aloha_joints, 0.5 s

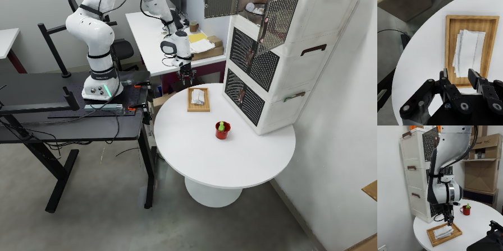R joints 52 46 -17 -127 62 171 74, 451 211 158, 8 0 -100, 99 -7 8, 44. Camera 395 -976 985, 3 69 -73, 100 -6 -1
[0.912, 0.795, -0.289, -2.224, 1.083, 2.988, 1.285, 0.50]

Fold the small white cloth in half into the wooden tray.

[0.913, 0.809, -0.290, -2.213, 1.085, 2.992, 1.285, 0.50]
